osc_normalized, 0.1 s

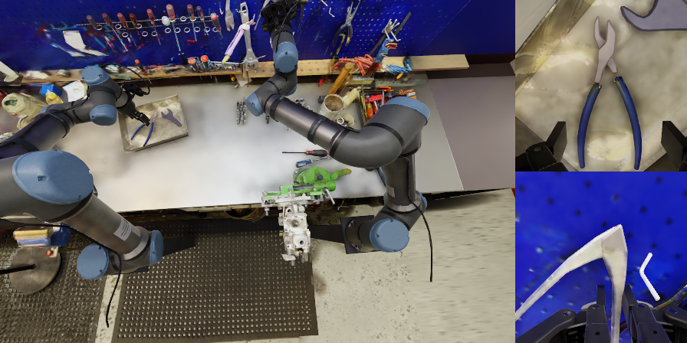R 865 -179 398, 98 -3 -21, 6 -91 40, 17. L 611 480 78, -1 0 -100, -51 -86 0, 81. Camera 68 -29 995, 26 -4 -96, -8 -100 2

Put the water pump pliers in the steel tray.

[0.000, 0.001, 0.002, 0.000, 0.000, 0.000, 0.99, 0.000, 0.000, 0.000, 0.000, 0.000, 0.000, -0.75]
